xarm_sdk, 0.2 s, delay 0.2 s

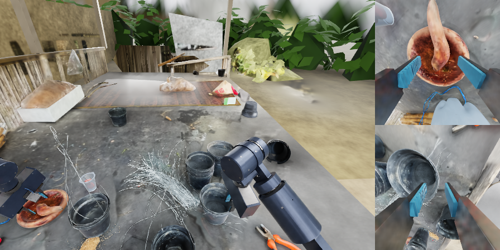R 564 -156 180, 20 5 -98, -95 -25 -21, 31. L 623 617 95, 28 2 -96, -94 20 -27, 62. Base. Camera 142 1 754, 87 0 -50, 0 -100 1
right.set_servo_cartesian([563.6, -156.2, 179.6, -168.2, 0.1, -75.5])
right.set_gripper_position(282)
left.set_servo_cartesian([623.0, 616.8, 95.0, -164.5, 4.4, -101.0])
left.set_gripper_position(571)
base.move(0.0, 0.0, 0.0)

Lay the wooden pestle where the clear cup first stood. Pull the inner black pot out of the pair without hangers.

right.set_servo_cartesian([563.9, -157.5, 178.9, -168.2, 0.0, -75.5])
right.set_gripper_position(269)
left.set_servo_cartesian([619.6, 619.6, 93.6, -164.9, 5.1, -102.0])
left.set_gripper_position(520)
